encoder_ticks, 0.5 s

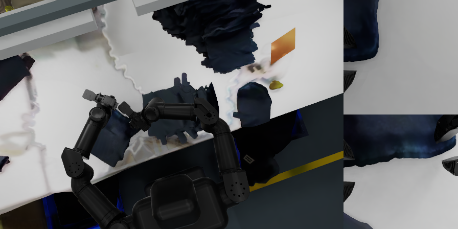R joints -82 -11 93 -77 -134 46 -54, 467 81 47, 24 19 -95, 50 -86 -4, 29. L joints 100 151 88 -66 163 3 76, 586 193 34, 11 9 -99, 74 -67 2, 30. Camera 194 -37 1432, 17 -6 -98, -33 -94 0
1115,1922,3109,1177,521,2569,1437,29,3180,3761,3047,1298,3904,2079,2908,30

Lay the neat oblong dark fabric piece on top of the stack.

1117,1924,3115,1170,562,2577,1470,30,3180,3761,3047,1298,3904,2079,2908,30
